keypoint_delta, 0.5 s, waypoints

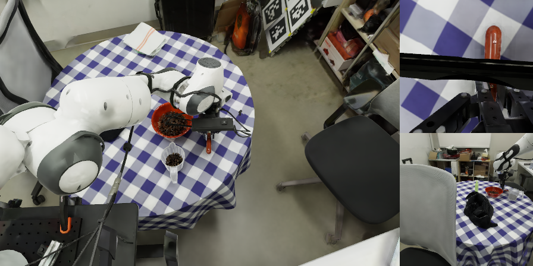R 35 899 446, 2 97 -23, -100 2 0, 16. Camera 921, 0 89 46, 100 0 0

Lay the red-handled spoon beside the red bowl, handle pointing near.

R500502505482502505513500504
